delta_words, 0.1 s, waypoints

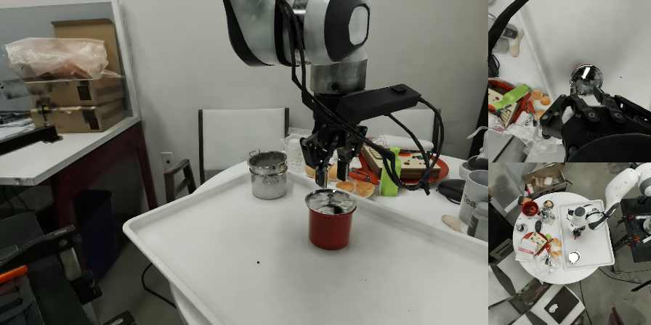R 148 271 541, 0 100 2, -89 1 -46, 44. Camera 403, -2 39 92, 100 6 0

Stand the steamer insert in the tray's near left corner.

R left 25 up 32 away 62 tipnear 1 open 1
